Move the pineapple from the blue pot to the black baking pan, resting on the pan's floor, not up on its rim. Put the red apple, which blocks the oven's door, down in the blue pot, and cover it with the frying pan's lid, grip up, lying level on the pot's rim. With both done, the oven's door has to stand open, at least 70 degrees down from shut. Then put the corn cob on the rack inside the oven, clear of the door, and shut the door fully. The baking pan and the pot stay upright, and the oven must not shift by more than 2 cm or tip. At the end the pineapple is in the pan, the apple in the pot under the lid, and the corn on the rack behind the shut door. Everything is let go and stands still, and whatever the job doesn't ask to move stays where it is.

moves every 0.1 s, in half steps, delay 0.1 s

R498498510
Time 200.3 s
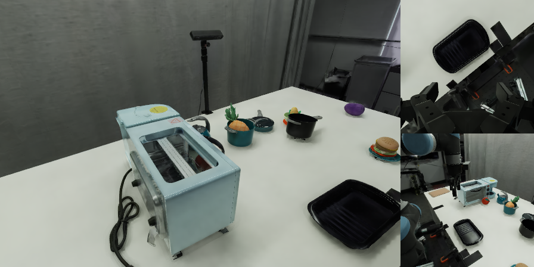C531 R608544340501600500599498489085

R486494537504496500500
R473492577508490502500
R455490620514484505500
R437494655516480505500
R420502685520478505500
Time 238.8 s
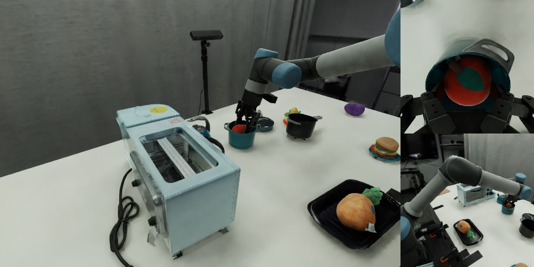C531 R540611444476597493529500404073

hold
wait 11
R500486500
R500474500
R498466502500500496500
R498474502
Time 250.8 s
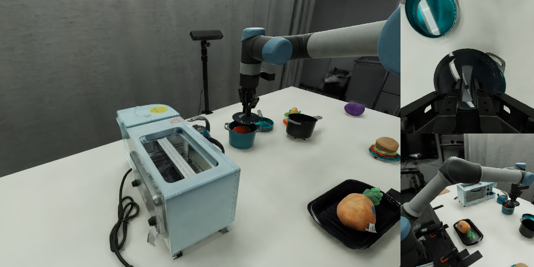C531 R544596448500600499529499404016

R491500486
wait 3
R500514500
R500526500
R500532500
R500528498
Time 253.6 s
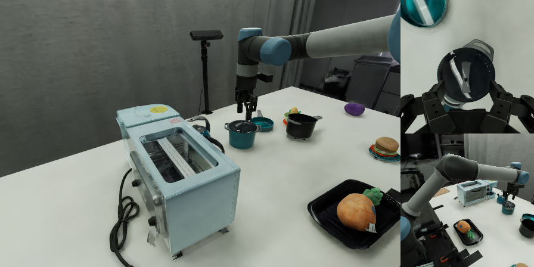C531 R541595443500600499529499404066

R500458504502500500519
R500454502502500500518
R500464504502500500506
R500476502
R500486502
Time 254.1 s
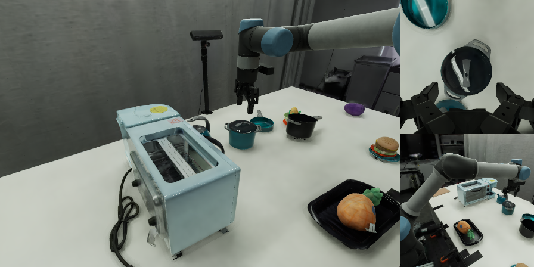C531 R541589443500600499529499404085

R500488502
R500488502
R500492502
R500494502
hold
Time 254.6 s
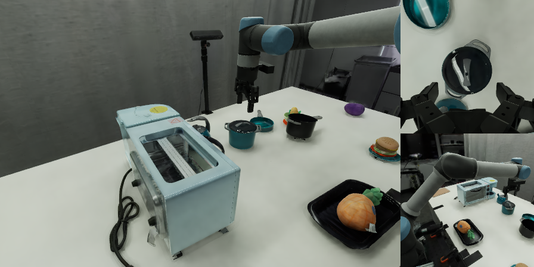C531 R541587444500600499529499404085

hold
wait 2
R498500496500498500500
R490498490500492502500
R481496479498482506500
R469494467498472510500
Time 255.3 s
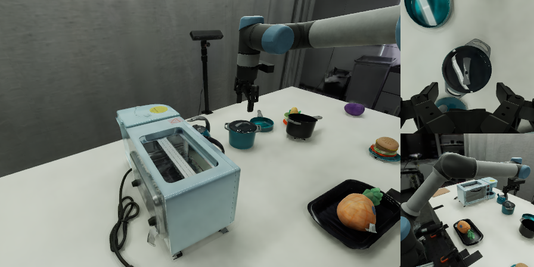C531 R541586443499600500532500405085

R460492454497464514500
R453490442497458516500
R447488434497450518500
R441488423497444520500
R438484417499440522500
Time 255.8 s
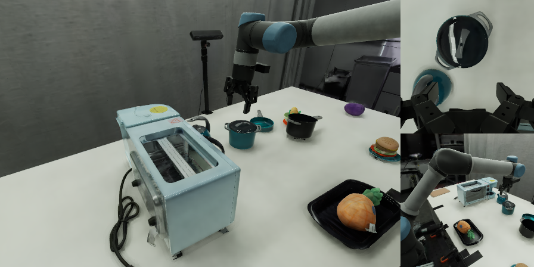C531 R531583432488599496559503420085

R436482409501436524500
R436480405503434526500
R438478399505432528500
R441476395507432530500
R445474393509434530500
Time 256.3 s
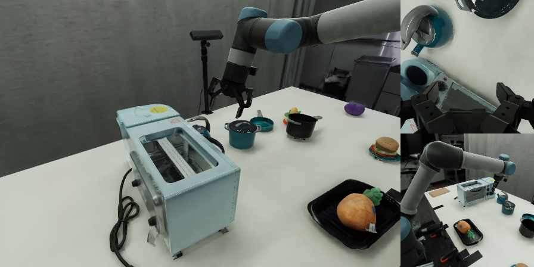C531 R517578411473595488589520459085

R449476394511436530500
R453476396511438530500
R456476400511440530500
R462476406511444530500
R468478413513450529500
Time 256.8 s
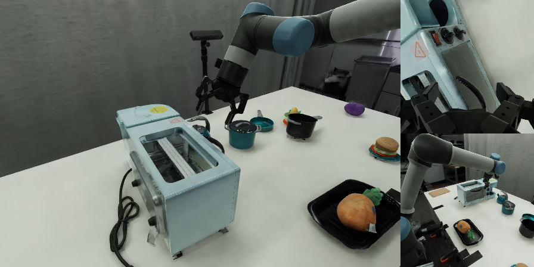C531 R506572389458588479590544507085

R474480419513456527500
R479484429511464523500
R485488441507470518500
R490492458505478514500
R493496472504486508500
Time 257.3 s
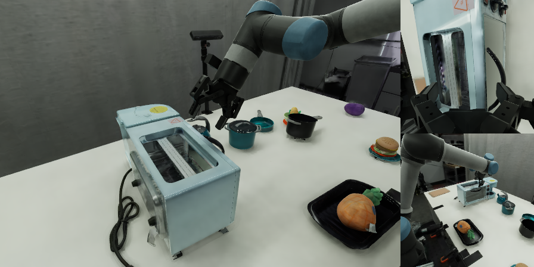C531 R501567373450582472573557536085

R497502486502494504500
R498504494
R500506496
R500506496
R500506496
R500504498
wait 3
R496514496
R494524492
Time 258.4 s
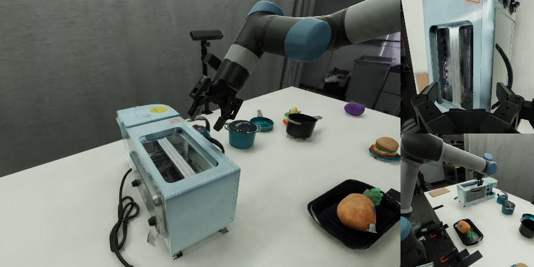C531 R501567371449581471570559540085

R492532490
R496522492
R494524494
R492528494
R492528494
